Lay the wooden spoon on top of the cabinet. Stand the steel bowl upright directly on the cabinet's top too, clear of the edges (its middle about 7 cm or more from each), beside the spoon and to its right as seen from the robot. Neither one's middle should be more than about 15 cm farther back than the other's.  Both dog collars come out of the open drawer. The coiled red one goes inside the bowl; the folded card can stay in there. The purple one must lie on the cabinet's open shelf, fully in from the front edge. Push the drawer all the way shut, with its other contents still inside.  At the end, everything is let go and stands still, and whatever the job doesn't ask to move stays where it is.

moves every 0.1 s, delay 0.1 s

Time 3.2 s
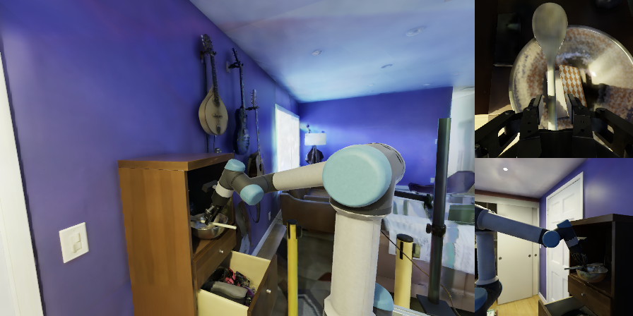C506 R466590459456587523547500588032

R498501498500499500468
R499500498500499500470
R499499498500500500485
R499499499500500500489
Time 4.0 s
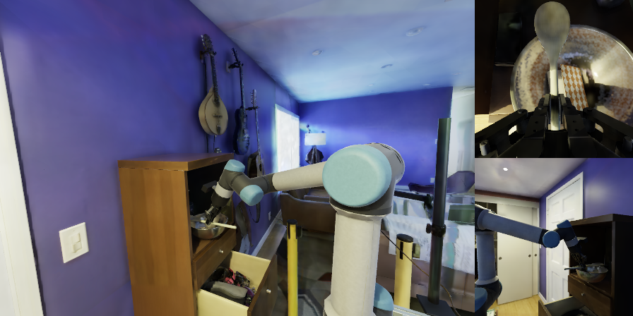C506 R466590459456587523546500589011

R509481492500501500490
R523469483500509501490
R533463477500517501490
R545457469501526501490
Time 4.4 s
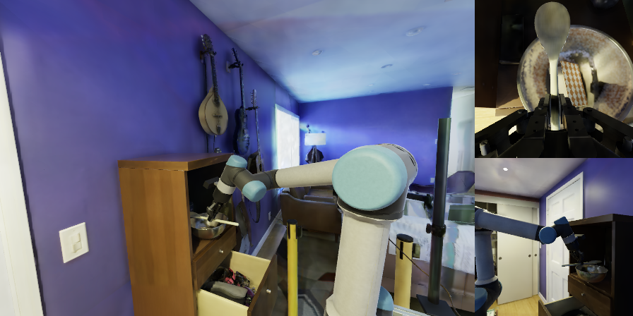C506 R470584455457587526551500586011

R548456466501529501490
R548453465502529501490
R546449466502526502490
R540442469502521502490
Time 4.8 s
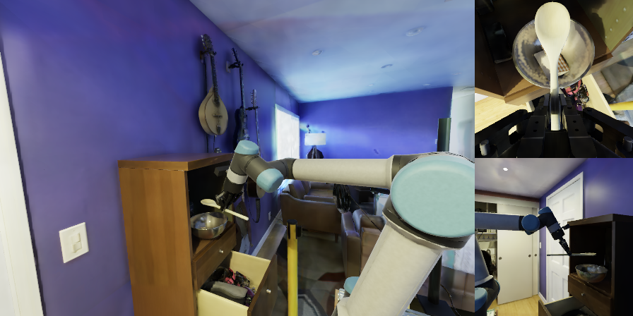C506 R487568443468586540577500564011

R536438473502518502490
R528432478502513501490
R525430481502510501490
R521427483502507502490
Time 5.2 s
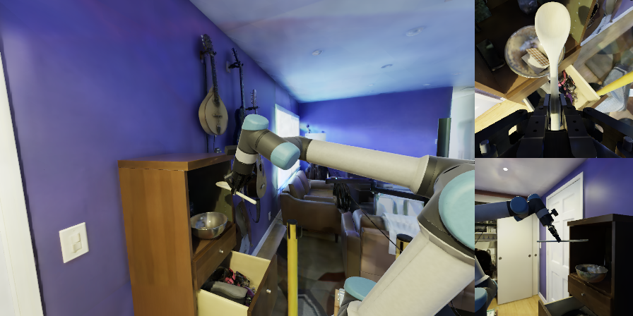C506 R499546434476585548589499546011

R520428484503506502490
R510426487503503501490
R502426490
R475438500500493500490
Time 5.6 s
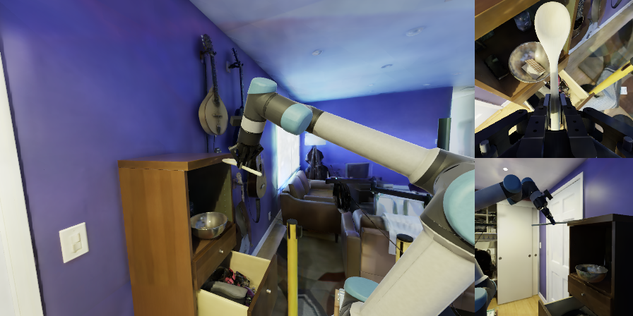C506 R504520429478583552591499540011

R456451508500487500490
R435475517499481499490
R431488520498480498490
R428501523498479498490
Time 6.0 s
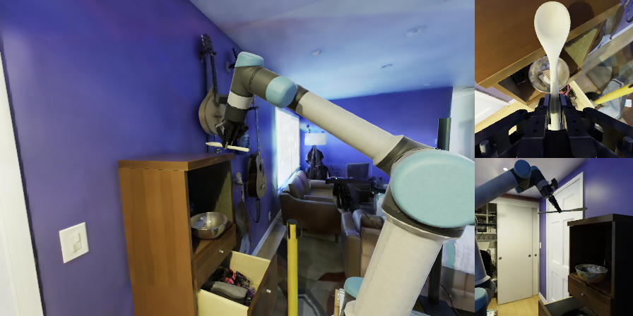C506 R488505432470583547584499554011

R428502524498478498490
R429504525498478498490
R429502525498479498490
R432503525498480499490
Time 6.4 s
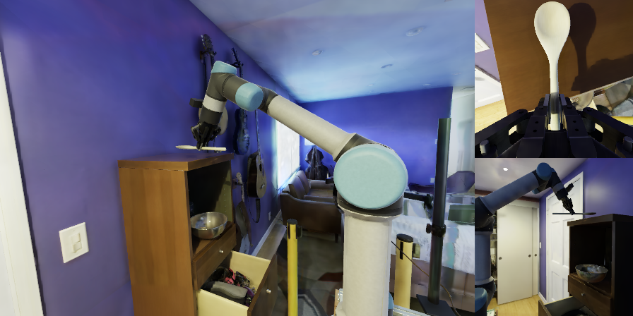C506 R463505440461585535566499575011

R434503525498481499490
R446507521498485499490
R456509518499490499490
R469512515500495499490
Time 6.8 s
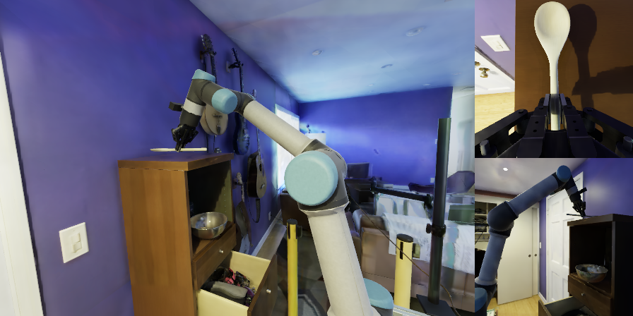C506 R440507448456586524548500588011

R473513513500497499490
R479513510
R482512508
R490507505
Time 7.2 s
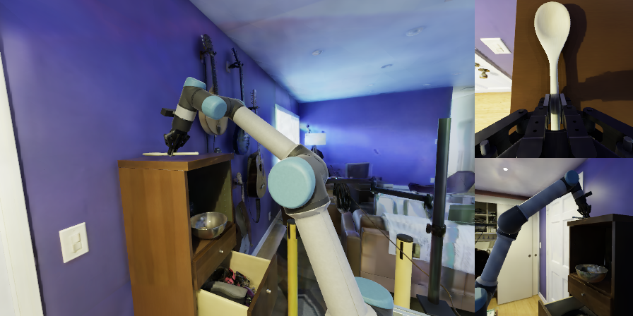C506 R431511452456587522545500589011

R495503502
hold
hold
R500500500500499500520
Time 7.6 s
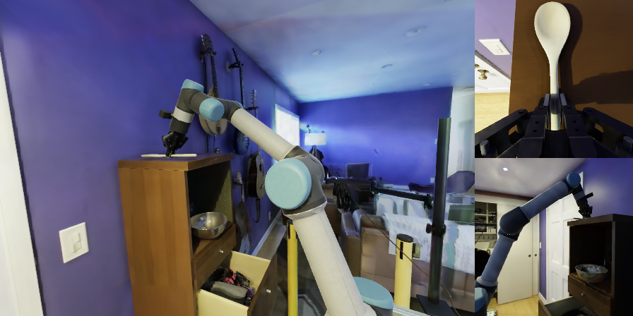C506 R430512453456587522545500590011

R500500500500499500520
R500500500500500500520
R500500501500501500509
R504493499500500501500
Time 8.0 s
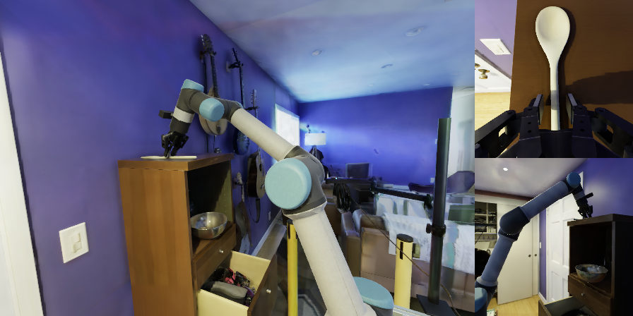C506 R430512453456587522544500590030

R507487497501499502500
R513478494501500503500
R517473493502501504500
R516475494501501503500
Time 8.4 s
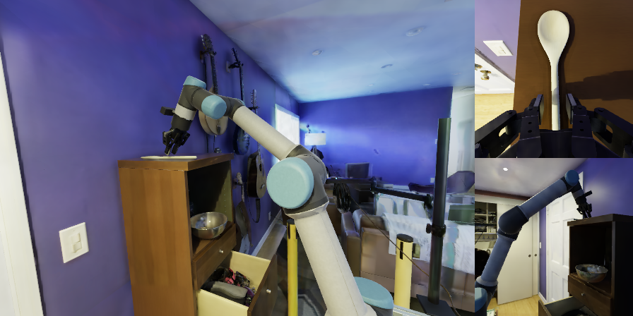C506 R432508452454586523544500590029

R513481496501500503500
R507489499
R504495501
R502497502
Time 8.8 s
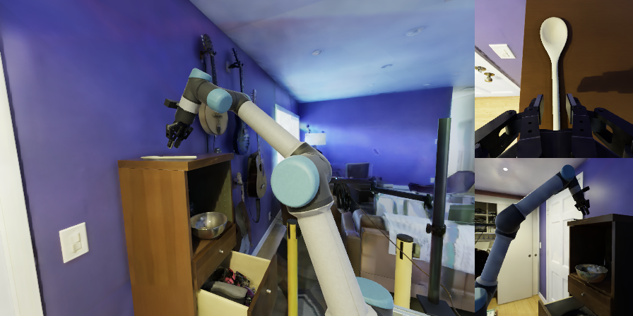C506 R435502450451584523544500590029

R502499502
R502499502
R502500502
R502499501
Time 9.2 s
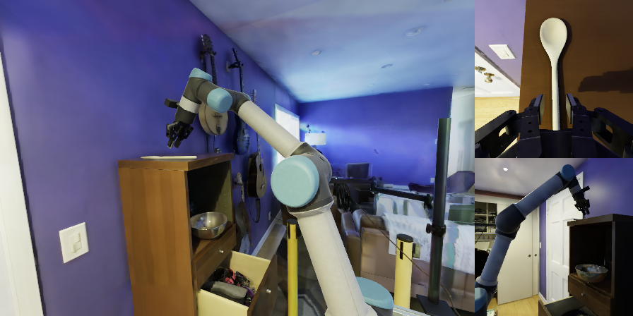C506 R435502450451584524544500590029

R501499500
hold
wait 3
R512500501501499499500
R523502502502498498500
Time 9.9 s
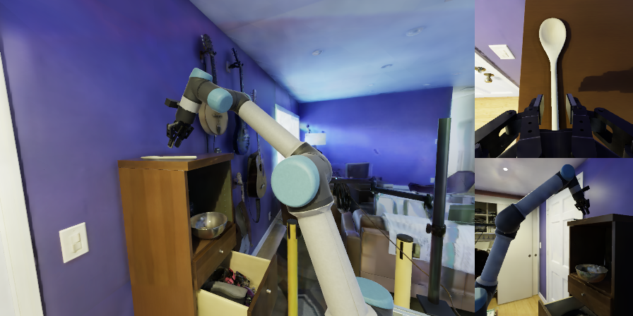C506 R436502450451584524544500590029

R543504505504495497500
R554505506505494496500
R568506507506492495500
R572506507506492494500
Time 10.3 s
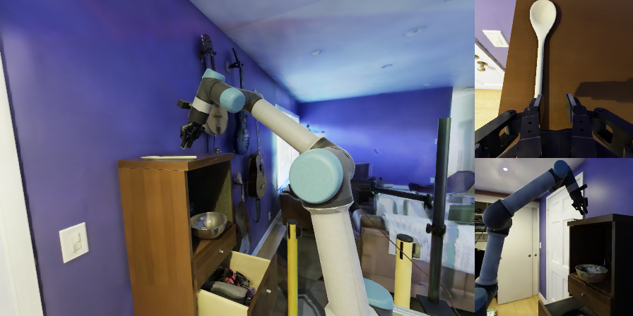C506 R451504452453585525539494592029

R574511508507490494500
R573514509507490494500
R568526509508487494500
R564535510509485493500
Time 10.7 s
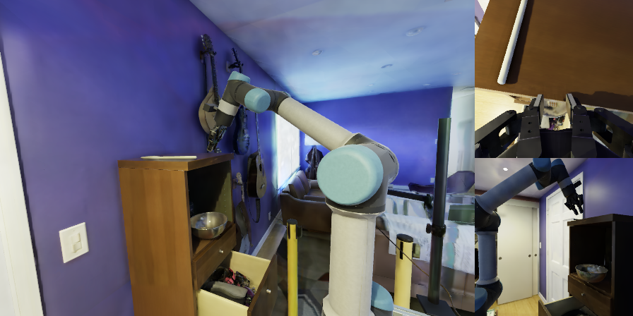C506 R477508455457586527526484595029

R552550510510482493500
R544557511510481493500
R529566510509480494500
R520570509509479494500
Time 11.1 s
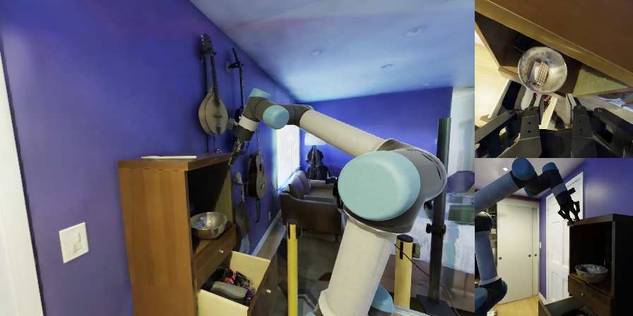C506 R496526458458587527503471596029

R510574508508479494500
R507575509508479494500
R505574509508480495500
R505575509508480495500
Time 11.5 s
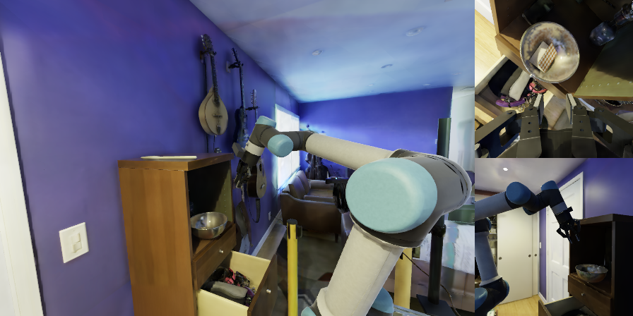C506 R500552461458587526477462590029

R504575508508480495500
R504575508508480494500
R504576508508480494500
R504576509508480494500
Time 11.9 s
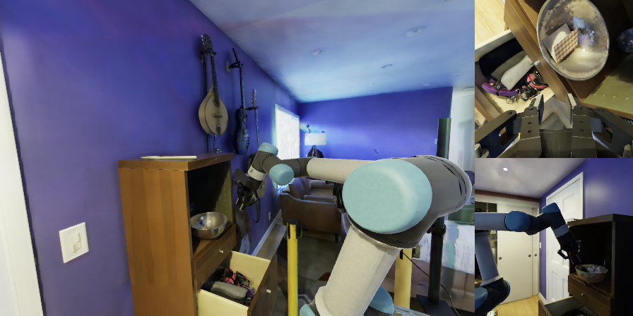C506 R502578464457587524453456576029

R503576509507480495500
R502577509507481495500
R500577510506483495500
R498577510506484496500
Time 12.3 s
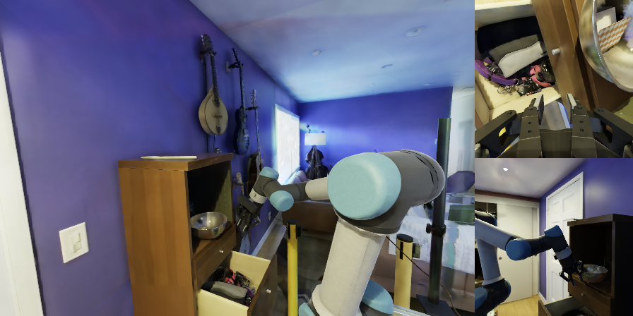C506 R503605467457588522433453558029

R496577511506486496500
R495577510505487497500
R492576511505489497500
R489576510504489498500
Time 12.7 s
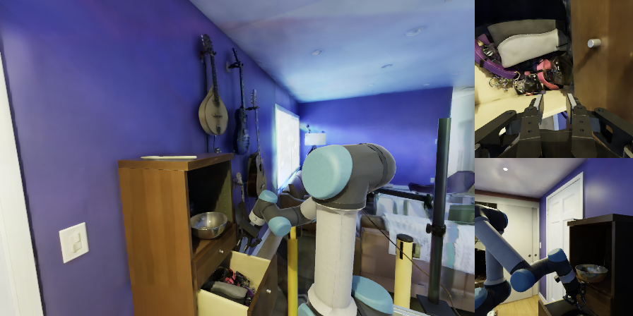C506 R501631471457588522423452542029

R489569509504491498500
R489563507503492498500
R492546504502494499500
R493534502501496499500
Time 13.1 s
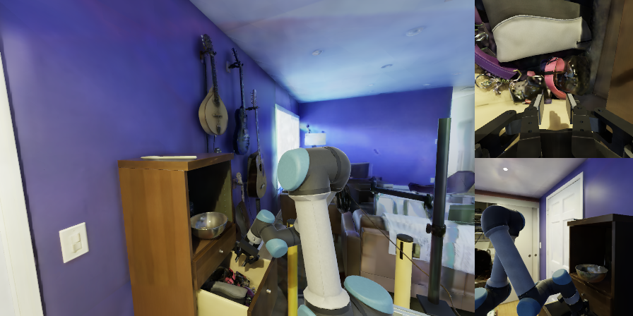C506 R498654476457587522418452531029

R496517500
R498509499
R499503498
R499502498
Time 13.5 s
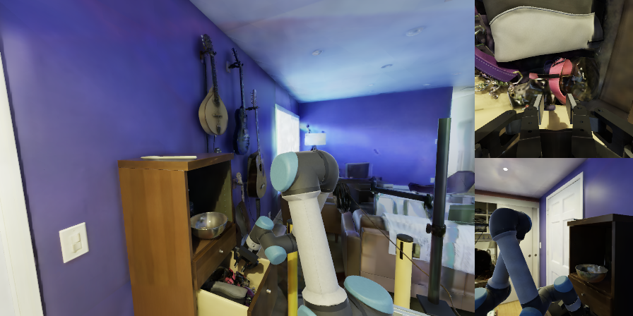C506 R497660476457587522417452528029

R499502498
R499502498
R499502498
R499501498
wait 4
R496509501500499500500
R491517503501498500500
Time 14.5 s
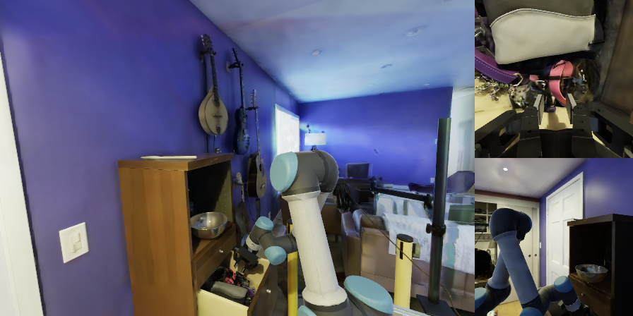C506 R497661476457588522417452528029

R487526505
R485528506501497499500
R487526505
R488522504501498499500
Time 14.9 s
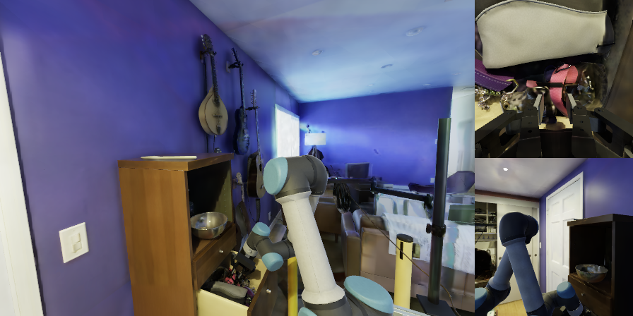C506 R493670477457588521416452526029

R493512503
R496506502
R500500502500500501470
R500500501500500501470
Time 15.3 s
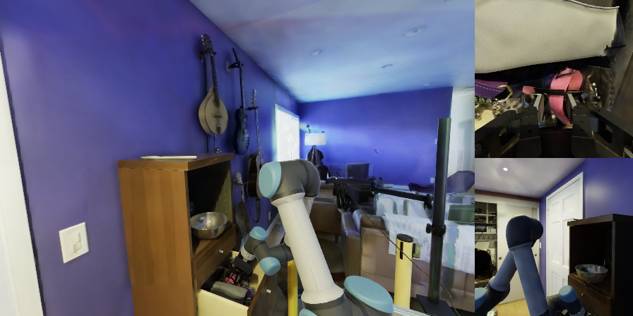C506 R490674478457588521415453524029

R500499501500500500472
R501500501501500500487
R501500501500500500491
R500500500500500500492
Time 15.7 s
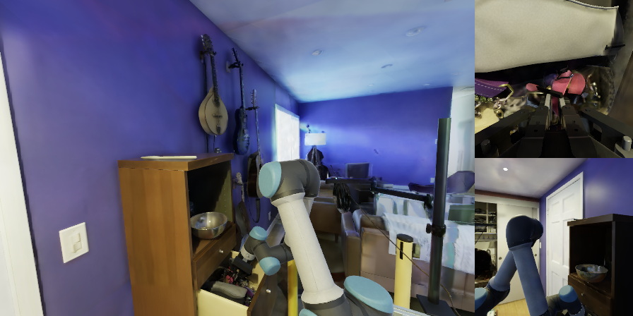C506 R490674478457587522415452524008

R501501500499500500492
R501500500
R505491497
R509483493
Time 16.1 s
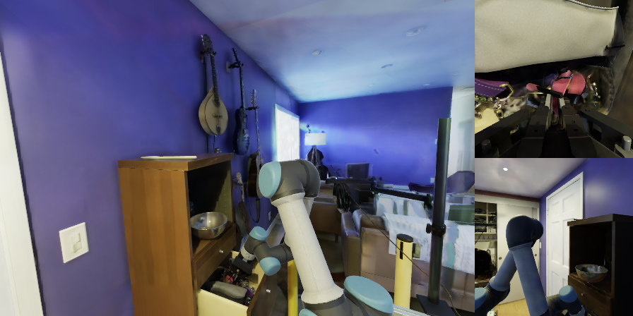C506 R490674478456588521415452524007

R517469487
R522462485
R530452479
R534449476500501500493
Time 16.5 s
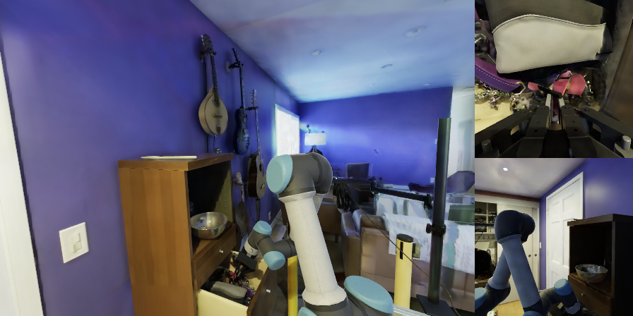C506 R496663473457588520415453524006

R533442474500502499493
R530438477
R518431484
R509428490500501500493
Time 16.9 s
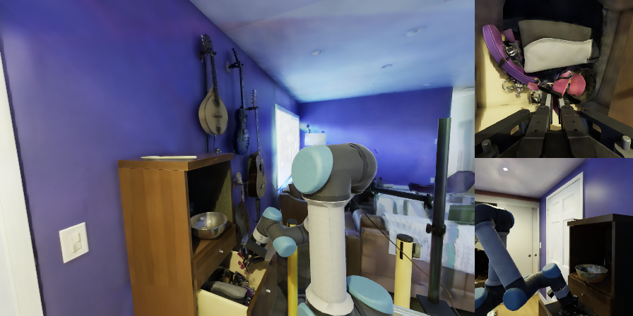C506 R506643463458588520415454526006

R498425496
R495426498
R492425499
R492425499
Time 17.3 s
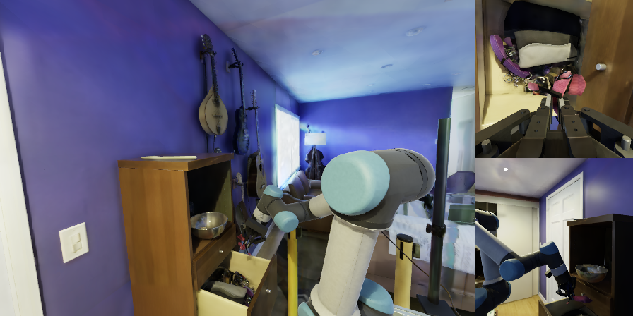C506 R507618461459589520415454527006

R492425499500500500493
R492425499
R486427499
R480429499
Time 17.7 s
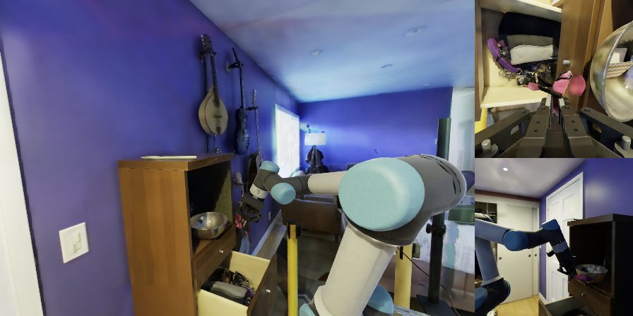C506 R504592461459589520415455527006

R460447502
R445463505501500499494
R433490508
R432502509
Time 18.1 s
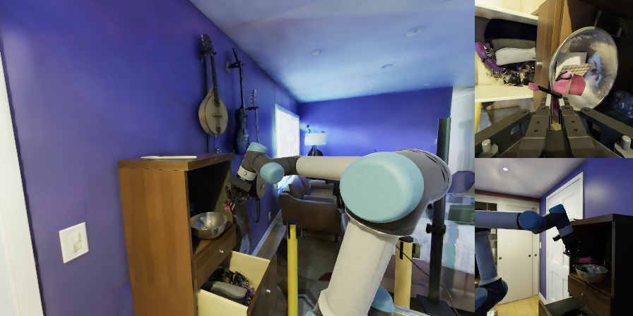C506 R489575462460589520415455527006

R445517508
R456521506
R474526504
R481528503
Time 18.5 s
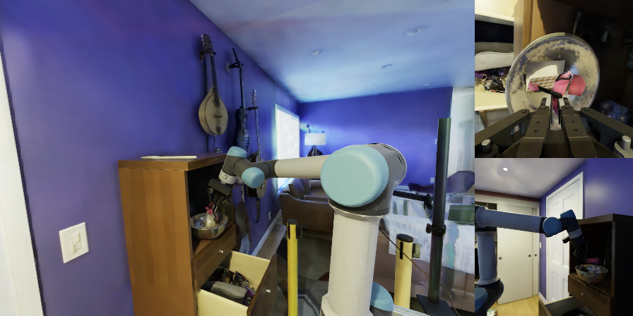C506 R470580465460589521414456526006

R491531503
R494533502
R496529501
R497524501
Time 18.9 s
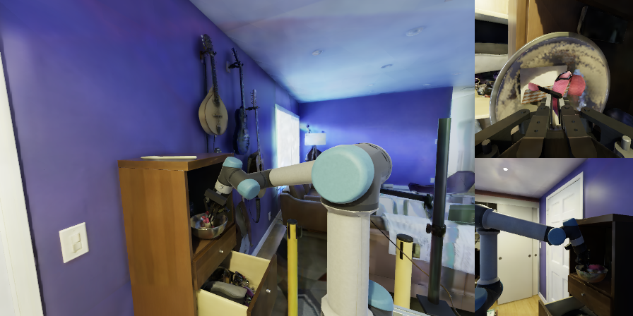C506 R467591466460589521414455526006

R498513501
R500506500
hold
hold
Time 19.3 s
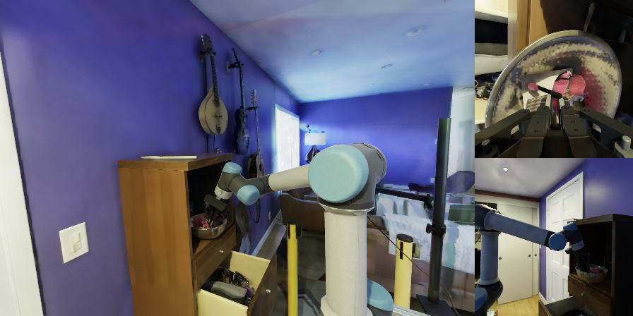C506 R466596466460589521414455526006

hold
R500500500500500500516
R500500500500500500516
R500499500500500500516
R500499500500500500505
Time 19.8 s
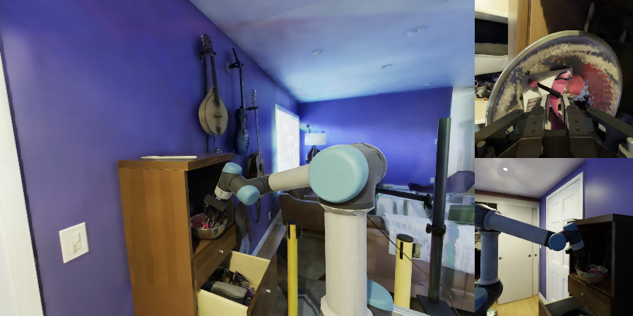C506 R466596466460589521414456526019

R504490498
R508481496
R517468490500504500500
R522463486499508501500
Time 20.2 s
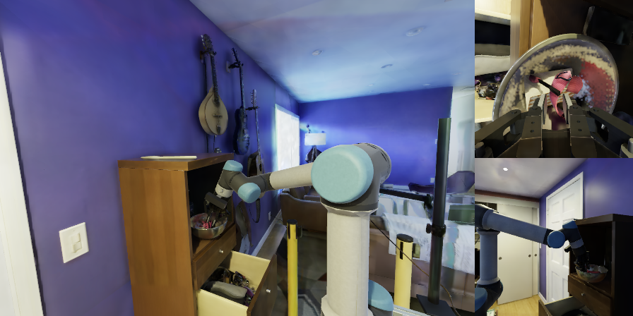C506 R468592464460589520414456527022

R527470478498518501508
R527482474496526501508
R524495473496529501508
R520499476496526501500
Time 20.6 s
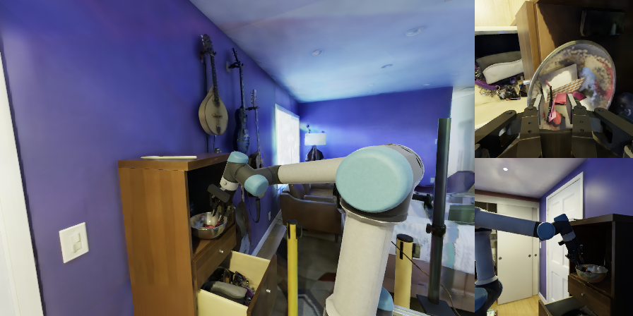C506 R476584456465590526423456547030

R514502482497519501500
R510501487498514500500
R505501494499506500500
R502500497
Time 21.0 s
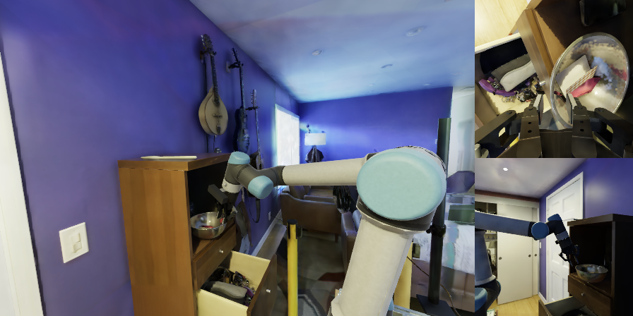C506 R481584450471591530436458565030

hold
hold
hold
R498507502
R495514504
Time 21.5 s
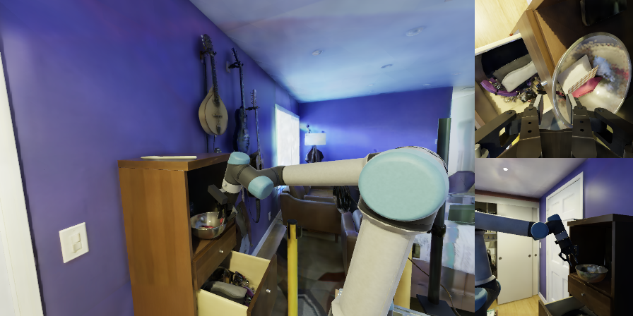C506 R481584450471591530437458565030

R492523507
R491526508
R492524507
R494520506
